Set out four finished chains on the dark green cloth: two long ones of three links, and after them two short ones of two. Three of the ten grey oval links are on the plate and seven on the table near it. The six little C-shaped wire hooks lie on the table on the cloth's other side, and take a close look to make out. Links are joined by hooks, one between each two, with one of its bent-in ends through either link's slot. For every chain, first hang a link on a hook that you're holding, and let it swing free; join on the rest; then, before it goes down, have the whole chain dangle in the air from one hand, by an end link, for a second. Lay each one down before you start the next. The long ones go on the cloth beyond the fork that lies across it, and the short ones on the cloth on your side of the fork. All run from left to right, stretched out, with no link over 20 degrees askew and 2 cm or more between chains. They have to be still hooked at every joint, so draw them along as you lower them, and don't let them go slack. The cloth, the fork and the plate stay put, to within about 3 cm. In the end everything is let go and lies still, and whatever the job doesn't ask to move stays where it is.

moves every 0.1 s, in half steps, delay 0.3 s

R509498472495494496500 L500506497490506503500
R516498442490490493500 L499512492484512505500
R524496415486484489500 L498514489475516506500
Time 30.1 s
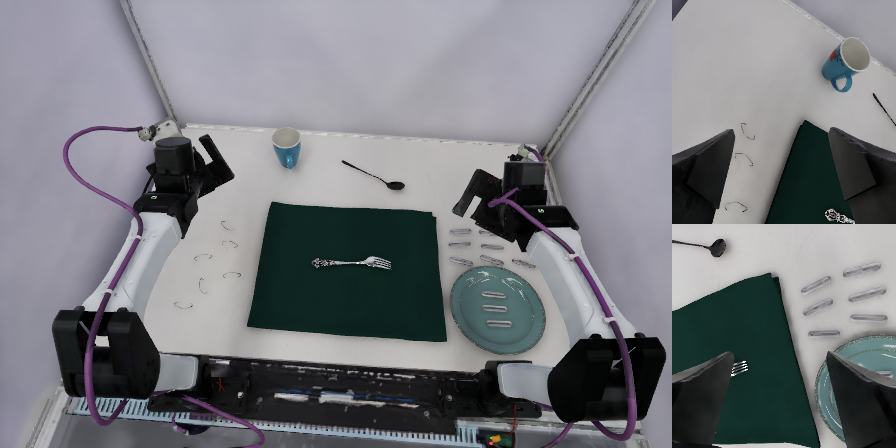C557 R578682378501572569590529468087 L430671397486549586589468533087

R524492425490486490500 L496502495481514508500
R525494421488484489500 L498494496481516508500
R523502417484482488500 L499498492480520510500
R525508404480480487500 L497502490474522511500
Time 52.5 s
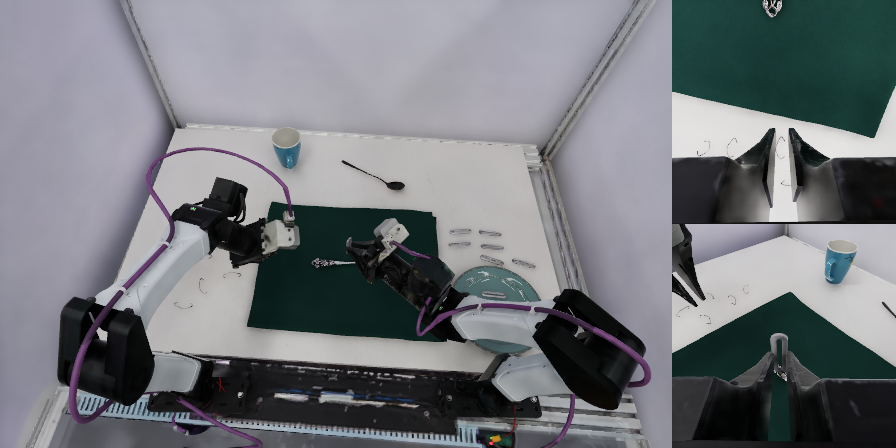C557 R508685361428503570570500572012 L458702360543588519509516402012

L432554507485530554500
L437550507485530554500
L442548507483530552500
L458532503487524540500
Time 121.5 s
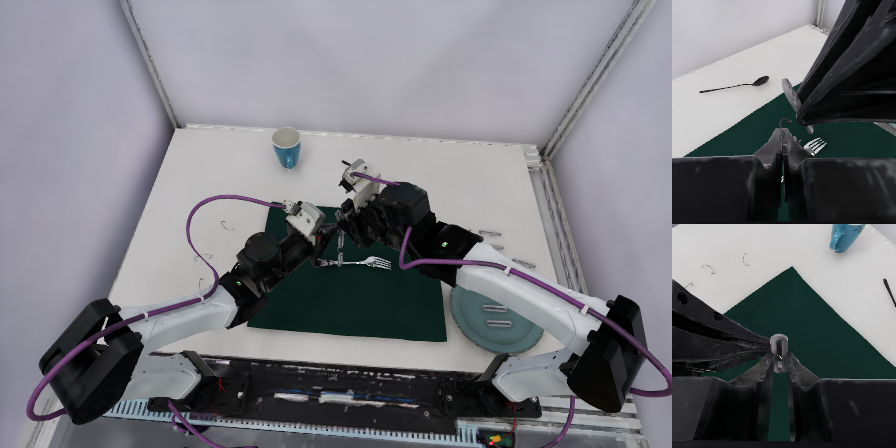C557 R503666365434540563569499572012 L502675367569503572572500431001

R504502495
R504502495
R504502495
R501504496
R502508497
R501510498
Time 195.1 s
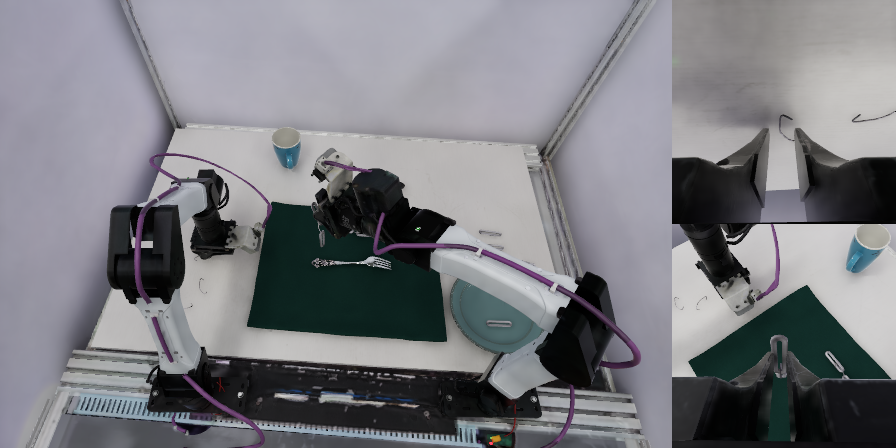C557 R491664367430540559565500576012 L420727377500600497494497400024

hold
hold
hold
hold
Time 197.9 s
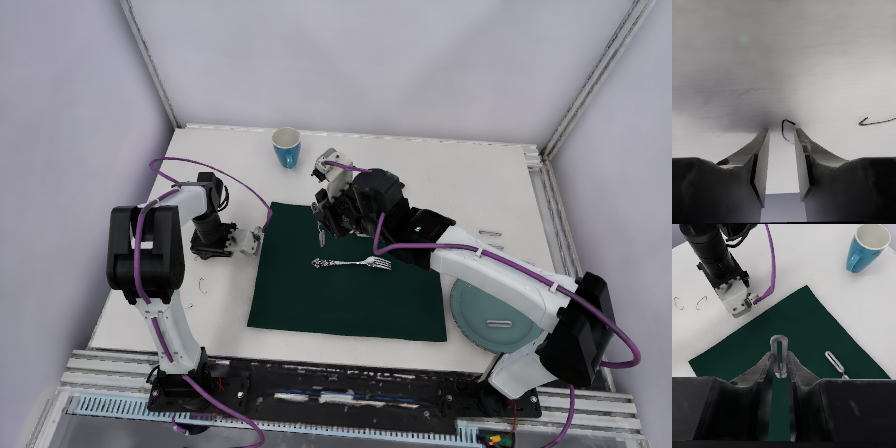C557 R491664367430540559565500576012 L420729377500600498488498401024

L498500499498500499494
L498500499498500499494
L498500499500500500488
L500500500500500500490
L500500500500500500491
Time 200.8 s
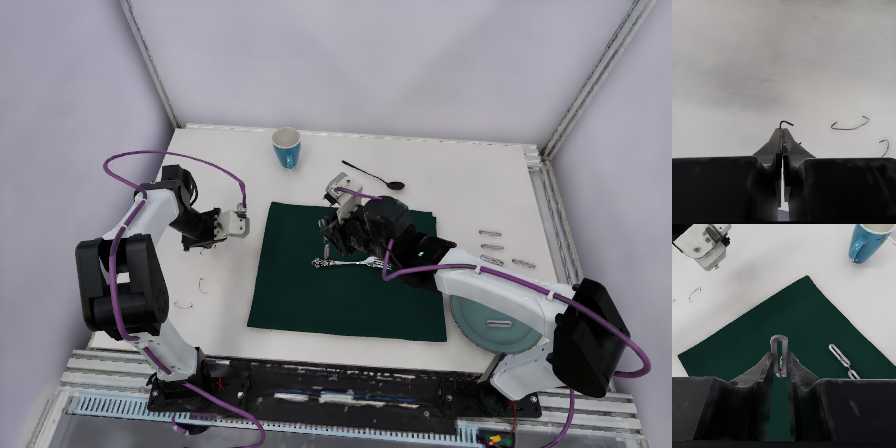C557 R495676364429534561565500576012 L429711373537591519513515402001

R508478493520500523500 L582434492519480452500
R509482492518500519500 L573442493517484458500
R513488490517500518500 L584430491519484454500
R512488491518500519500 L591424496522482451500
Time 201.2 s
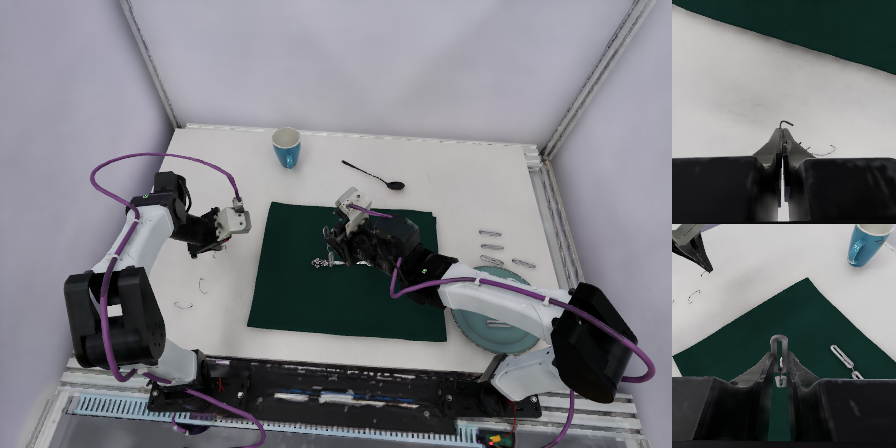C557 R497679363427527563565500576012 L436705369549583528527517405001

R512486491517500518500 L582436494518486456500
R512490491517500518500 L586430492519484454500
R510486493517500518500 L587424498523482452500
R509488492515500516500 L578434496520486457500
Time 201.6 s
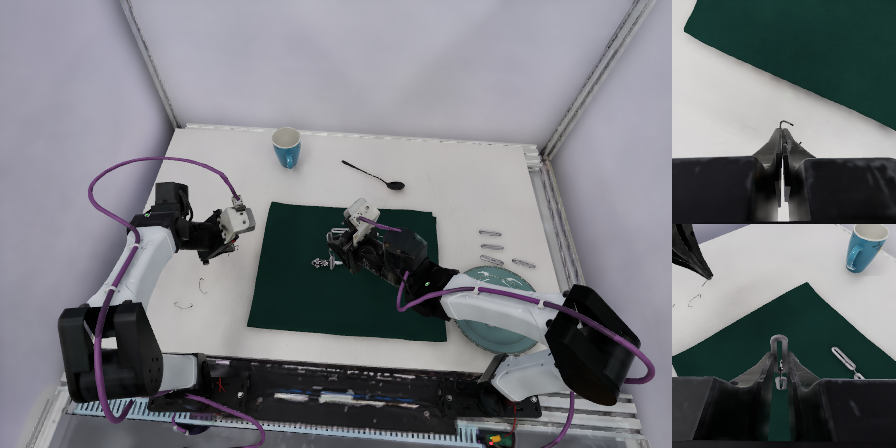C557 R499682362426520564565500576012 L445700366558572538538518409001

R509492492515500514500 L584426498522484454500
R508494493513500512500 L586420502523482450500
R506498495510500510500 L573434503520484457500
R506504495510500507500 L573426503523480457500
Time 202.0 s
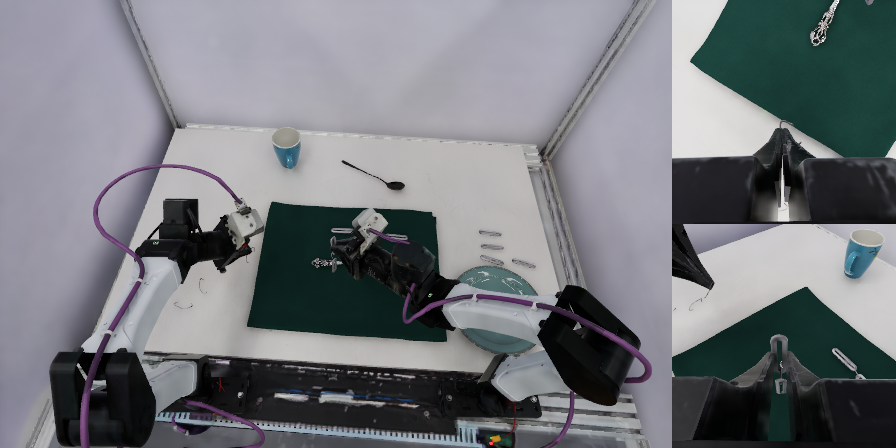C557 R500683360425512565565500576012 L455695363564559548549517414001

R506504495508500506500 L572418511525474454500
R504502495506500505500 L559432512522478461500
R500500500505500504500 L560424513524474455500
R495498504 L559418522527470451500
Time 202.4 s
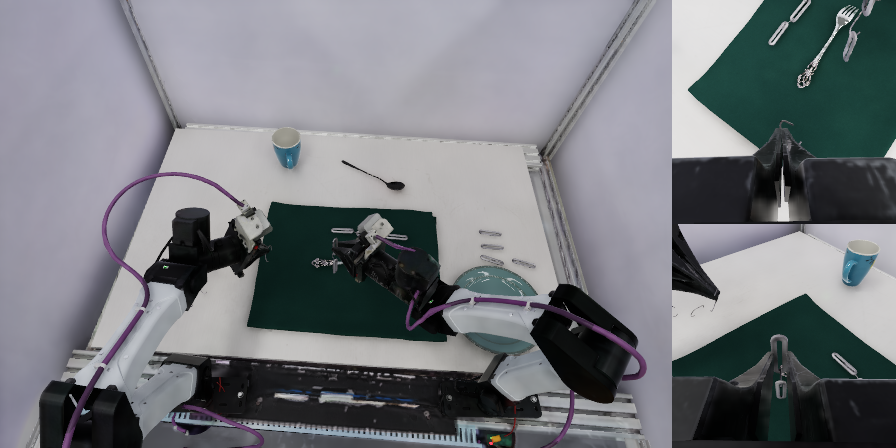C557 R501684360424506565565500576012 L466690361570545555556512418001

R492500507 L570418517529468445500
R490500507 L572412517532468441500
R492494507 L545408527530468450500
R492488507 L533412535526472459500
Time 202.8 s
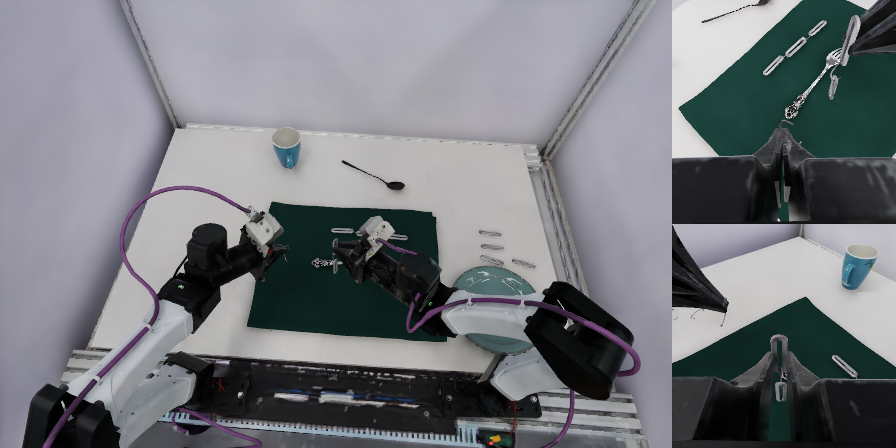C557 R501684360424504565565500576012 L477688359571531563564507424001

R490480507505500504500 L527418538521478468500
R490480507505500504500 L529428535518484473500
R490480507505500504500 L533430525515490476500
R492480507505500504500 L530422523518492476500
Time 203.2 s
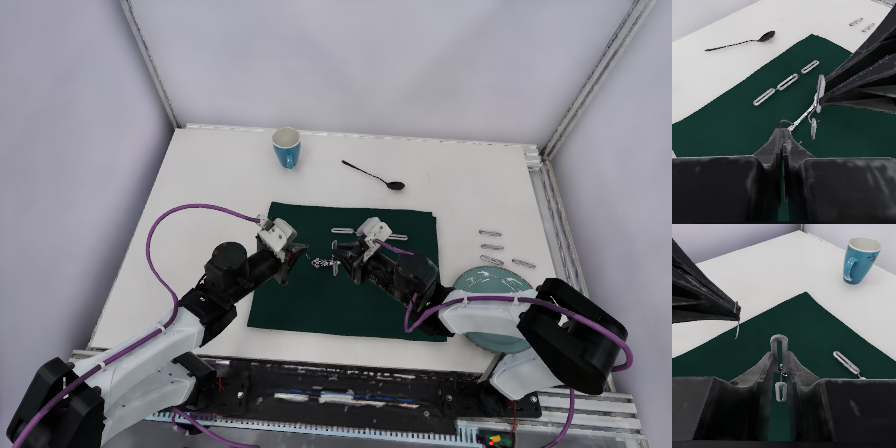C557 R501686360424506565565500576012 L485684360569517571571503430001

R492482507505500504500 L529412522521492476500
R492480507505500504500 L529410522521494476500
R491482508505500504500 L527414521520494477500
R492482507 L527418521518494479500
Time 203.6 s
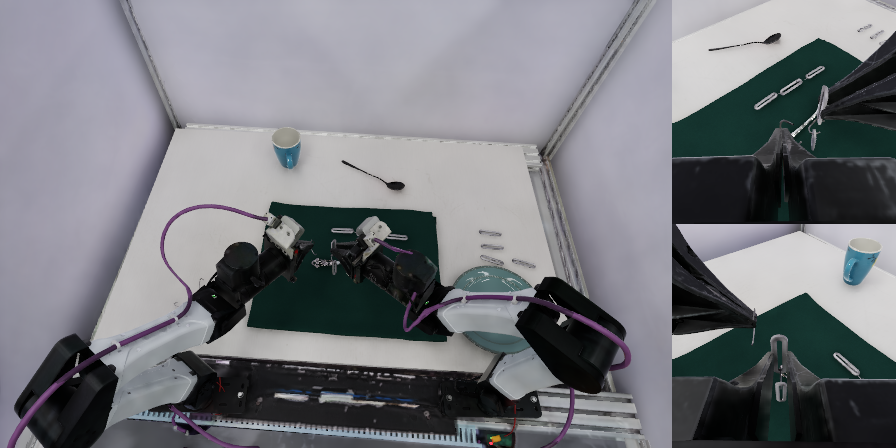C557 R500686360424505565565500576012 L489685363566515574574502433001

R495488504 L525420517516496479500
R497496500 L520422513516496479500
R499496502 L516424512516496479500
R499496502 L513428510516498479500
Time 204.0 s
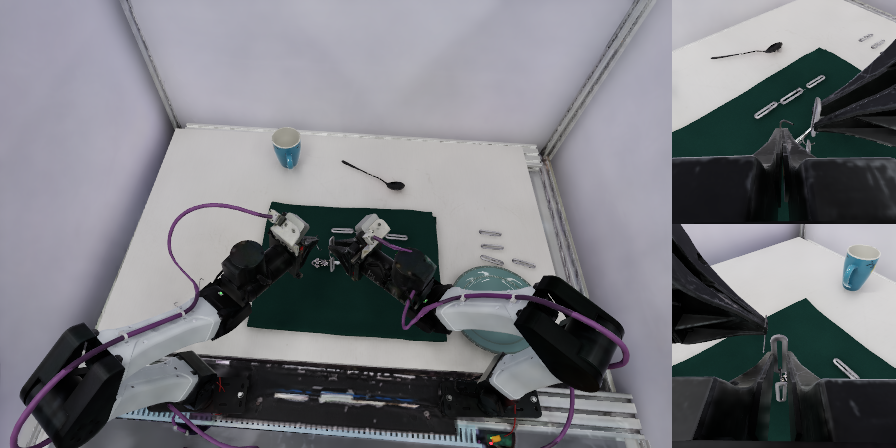C557 R499684361424503565565500576012 L491684364565514575575502434001

L514430508514498481500
L514430508514498481500
L512432507514498481500
L512436507513500482500
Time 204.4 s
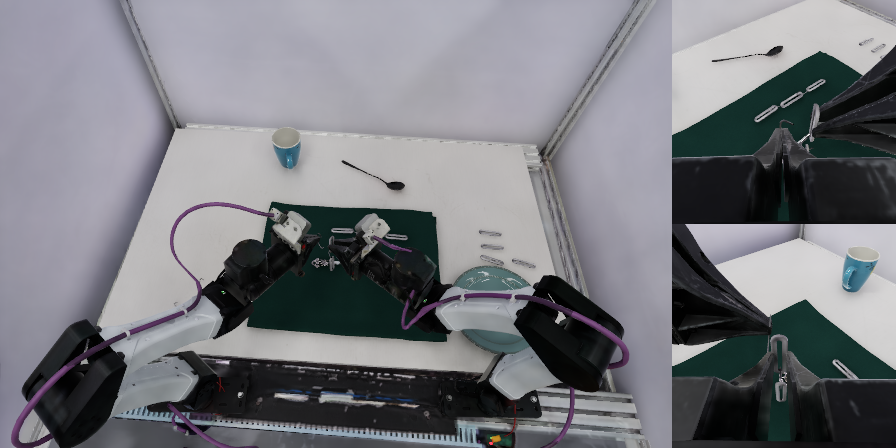C557 R499684361424503565565500576012 L492683365565513575576502435001

L506454505510500487500
L502474501506500492500
L500490500
hold
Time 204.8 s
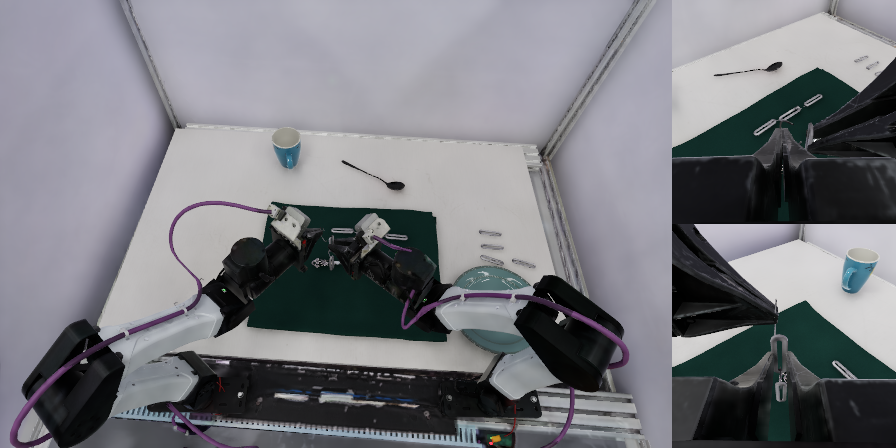C557 R499684361424503565565500576012 L493677366565505576576500435001

hold
L497504498
L497504498
L498504499
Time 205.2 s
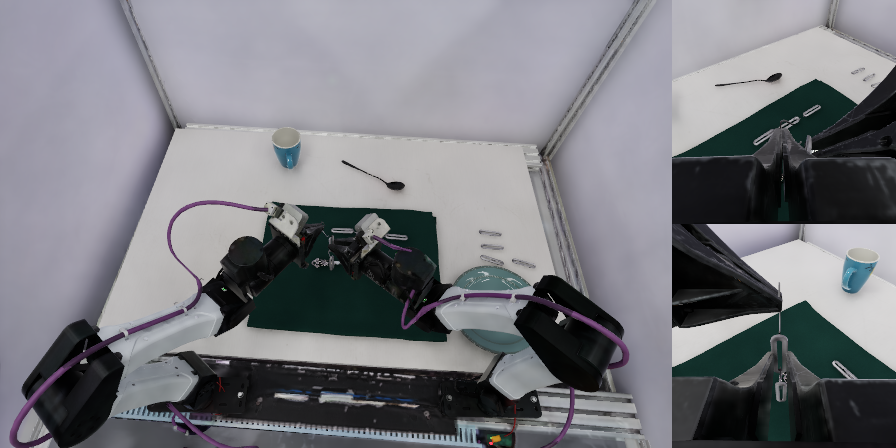C557 R499684361424503565565500576012 L494674366565502576576499435001

L498508499
L498510499
L498510499
L498510499
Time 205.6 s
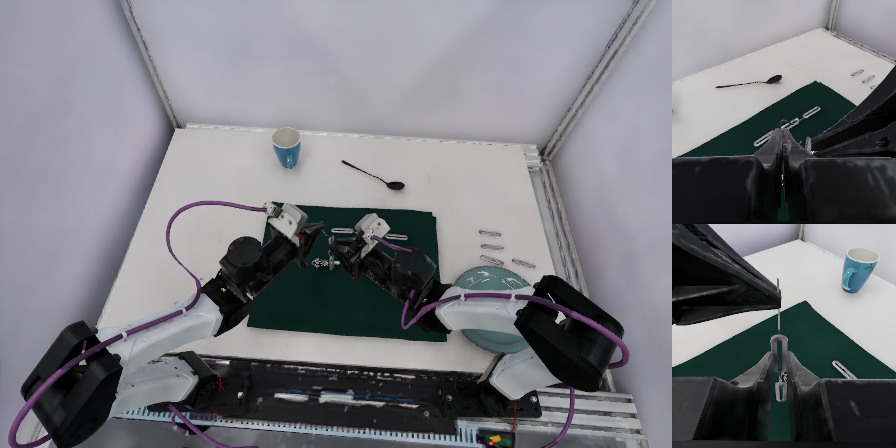C557 R499684361424503565565500576012 L494673366565501576576499435001

L498510499
L498510499
L498510499
L501510498
L501508498
L500508500
L500506500
L500506500
L500506500
R500492500 L500506500
R497484500 L500506500
R497478500 L500506500
R500478500 L500504500
R502486497
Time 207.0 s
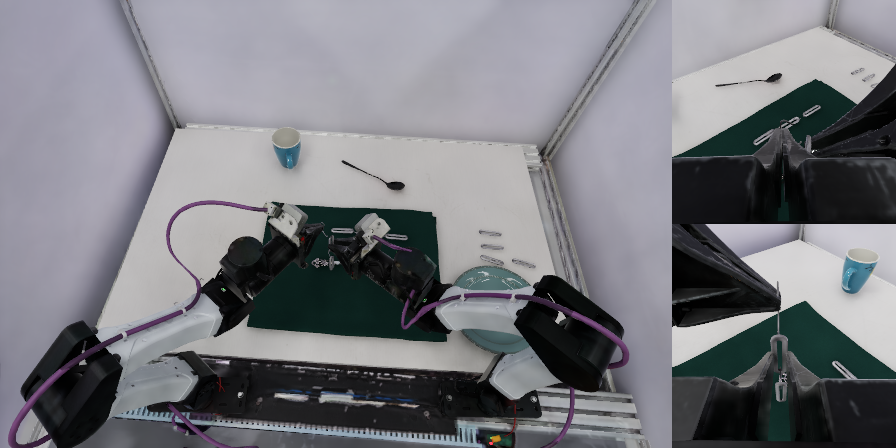C557 R499683362424502565565500576012 L494674366565502576576499435001

R501492498
R496500502
R496502502
R494508505
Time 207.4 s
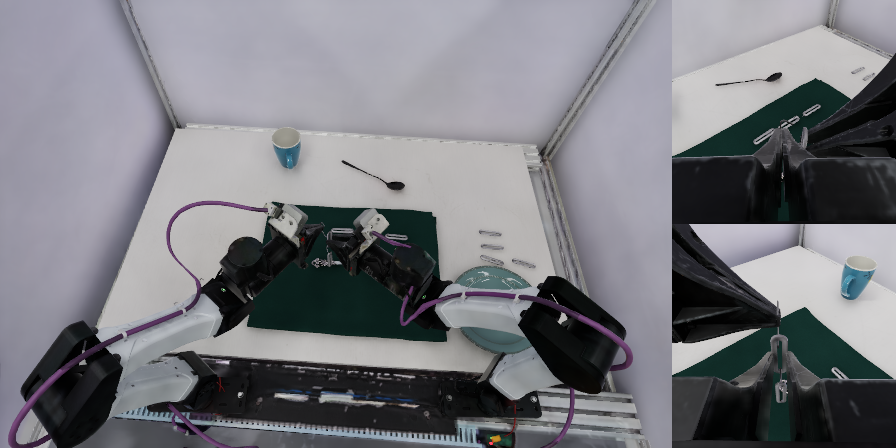C557 R498680362424501565565500576012 L494674366565502576576499435001

R491516508
R492518507496500495500
R495514504
R500506500
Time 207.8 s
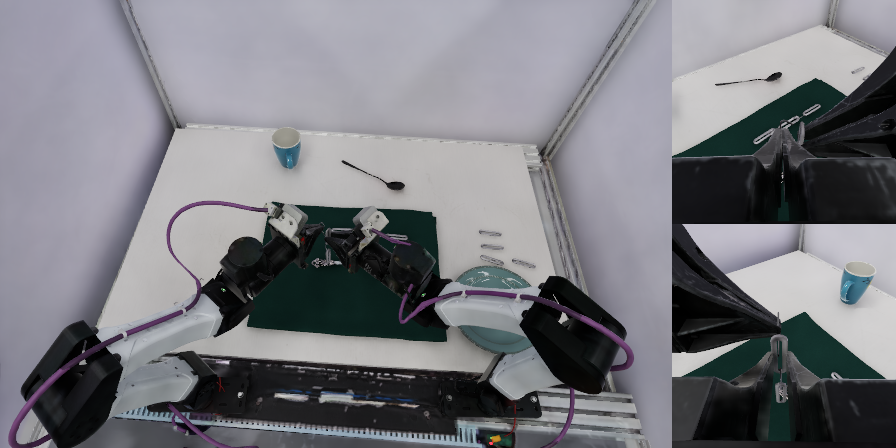C557 R497679363424500565565500576012 L494674366565502576576499435001

hold
R501504498
R501504498
R501504498
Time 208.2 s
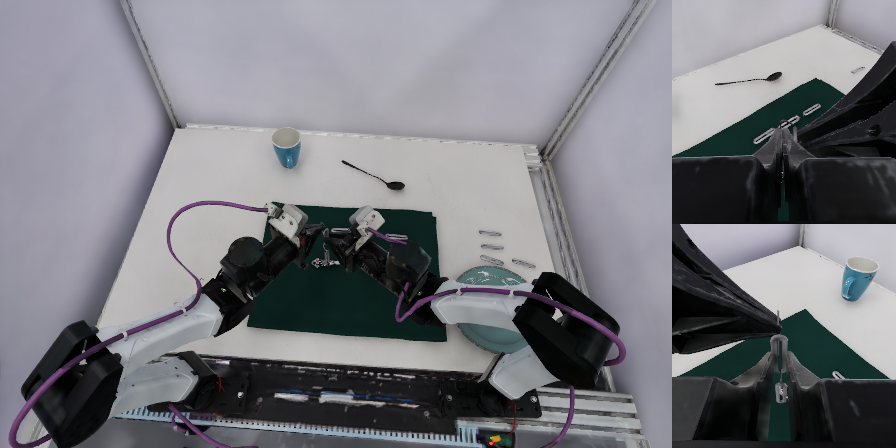C557 R496681364424502565565500576012 L494674366565502576576499435001

R501504498
R501504498
R500504500
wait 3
R500510500
R500520500
R500530500
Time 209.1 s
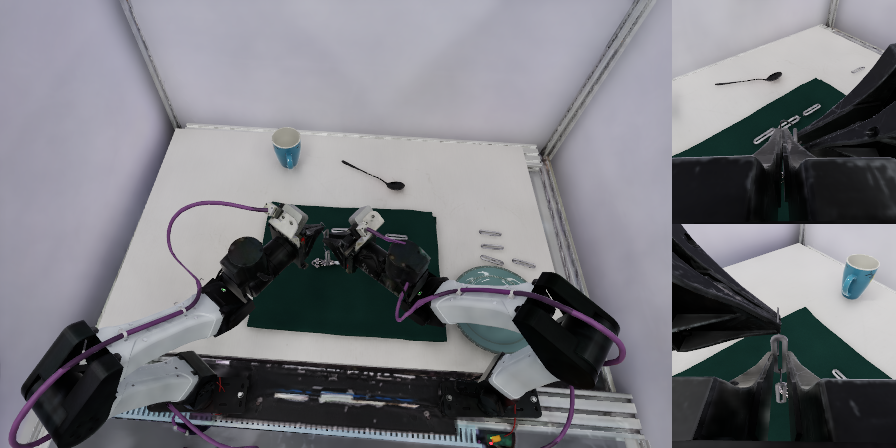C557 R496681364424503565565499576012 L494674366565502576576499435001

R500536500
R502528497
R506520495
R508514496502500501516
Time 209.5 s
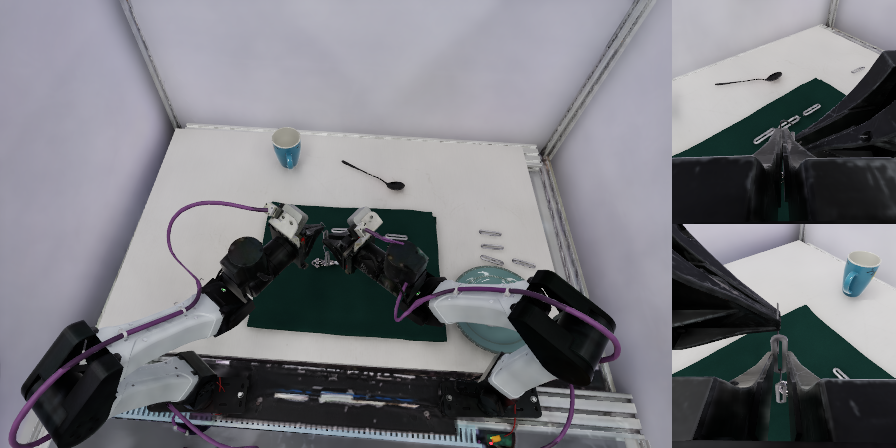C557 R496683364424504565565499576012 L494674366565502576576499435001

R508514496500500500516
R508514496500500500514
R508516496
R508516496
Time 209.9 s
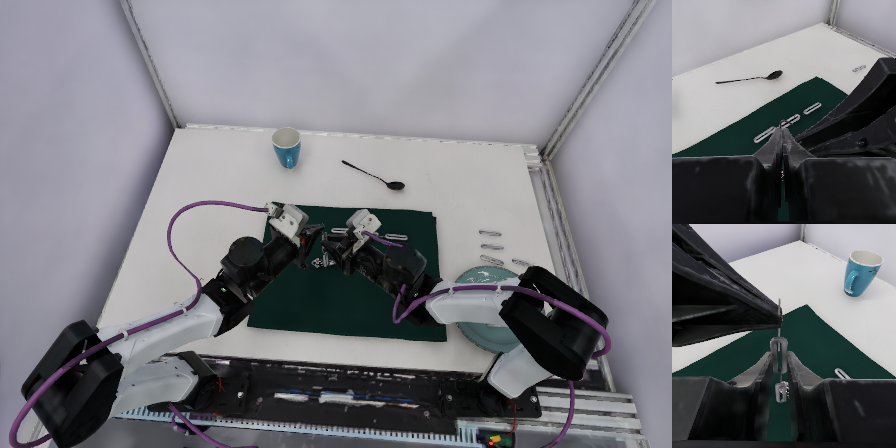C557 R495684364424503565565499576026 L494675366565503576576499435001

R504510498
hold
R508498493
R515498486
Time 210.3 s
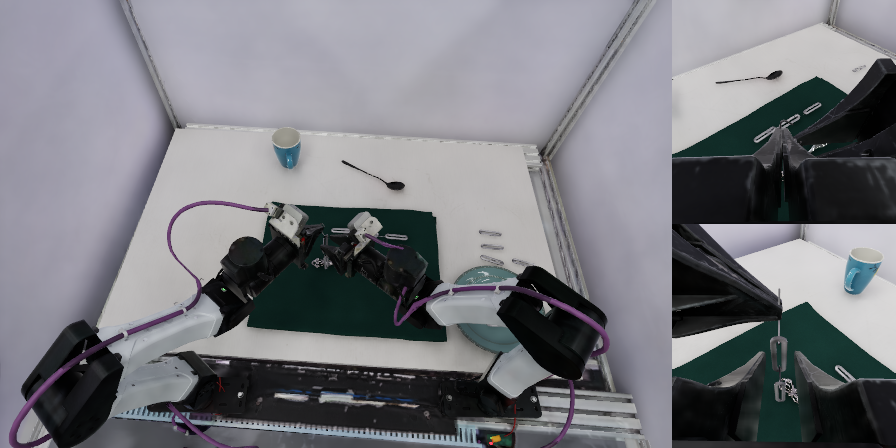C557 R496686364424503565565499576028 L494675366565503576576499435001

R530502477495494486500
R539494472489490474500
R551490466487484465500
R565506464481482453500
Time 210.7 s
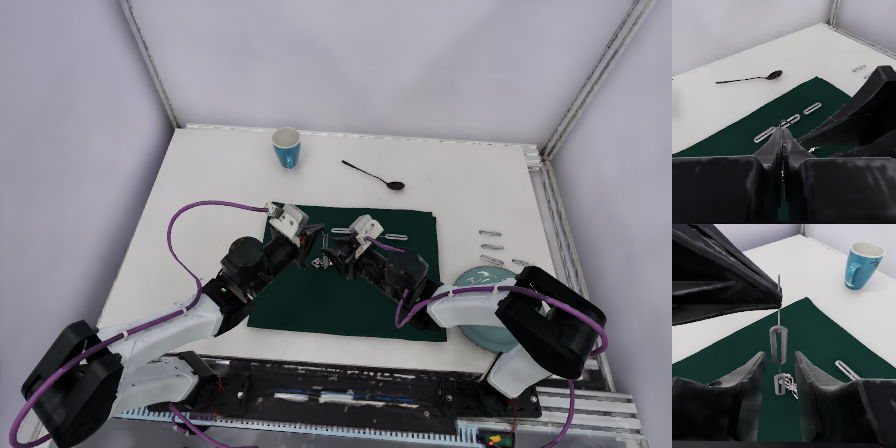C557 R497688362424505565565499576028 L494675366565503576576499435001

R575532461477480445500
R581548456470478440500
R587556451470478440500
R593554447471478443500
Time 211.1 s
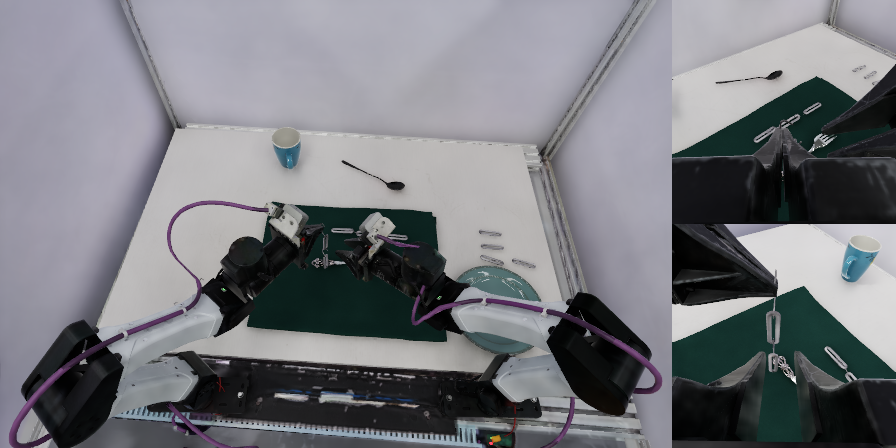C557 R506684359423517561561492579028 L494675366565503576576499435001

R573546453474480455500
R576540452474480458500
R579536452476480459500
R577526455479482464500
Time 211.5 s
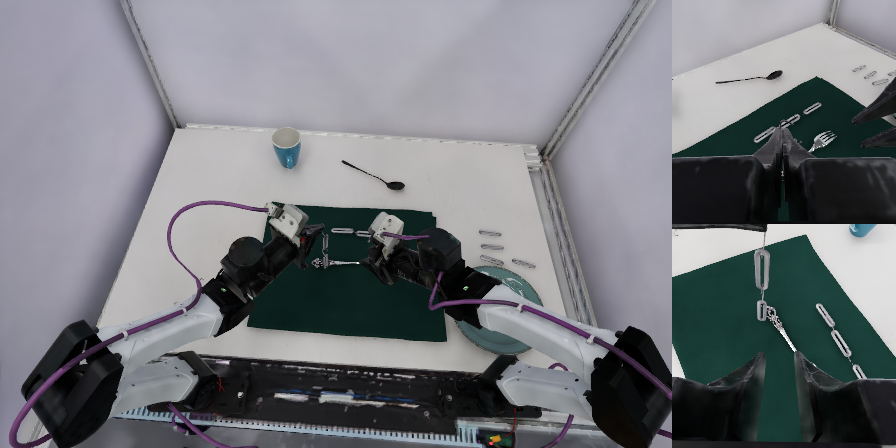C557 R519689355426541553553486584028 L494675366565503576576499435001

R581522453479482464500
R583522450479480464500
R579522452480480467500
R584524448478480466500
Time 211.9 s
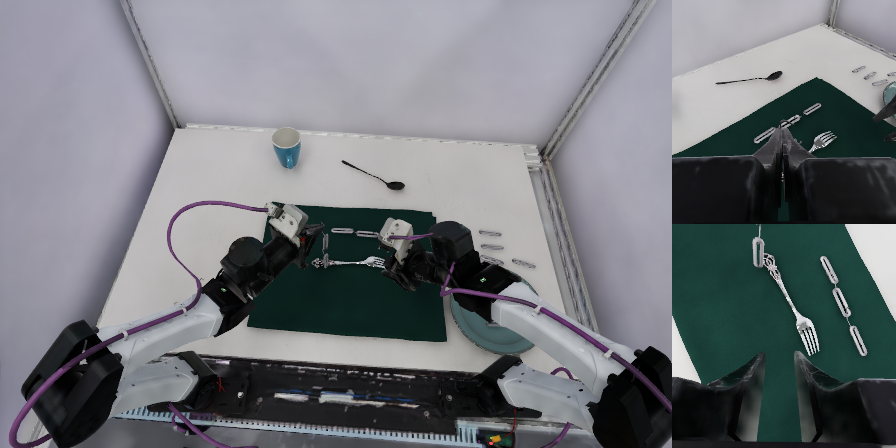C557 R529693352431556547547485587028 L494675366565502576576499435001

R587524445478478466500
R581520449480480467500
R584520448479480469500
R584522446477478468500
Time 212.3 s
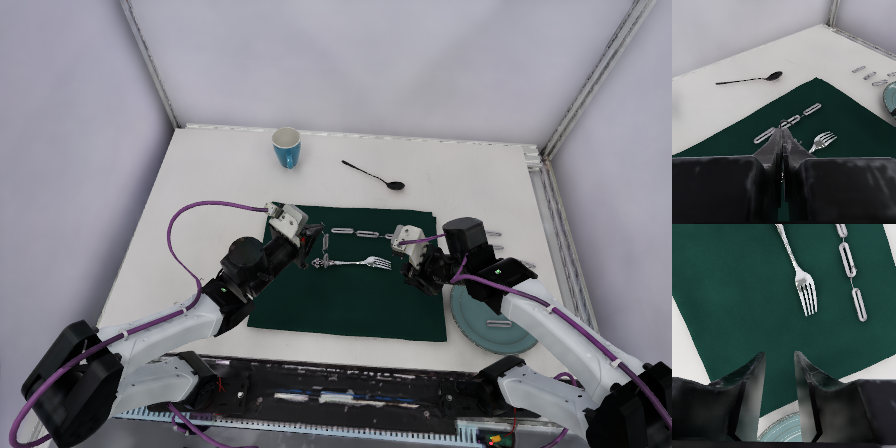C557 R541697349440570539539484590028 L494675366565502576576499435001

R580522448476480469500
R581524446474480468500
R584526446475480466500
R579522449477482468500
